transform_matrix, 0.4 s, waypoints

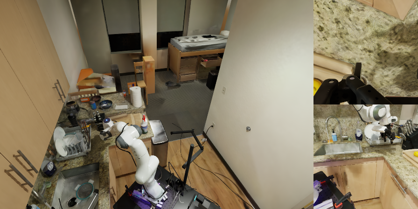R 675 -107 300, 31 -12 -94, 25 97 -4, 77. Camera -483 492 1614, 50 -63 -59, -79 -62 0
matrix: -0.919 0.247 0.306 0.675 0.220 0.968 -0.119 -0.107 -0.326 -0.042 -0.945 0.300; gripper: 0.077

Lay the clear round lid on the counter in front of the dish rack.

matrix: -0.976 0.044 0.214 0.599 0.030 0.997 -0.066 0.075 -0.216 -0.058 -0.975 0.289; gripper: 0.076
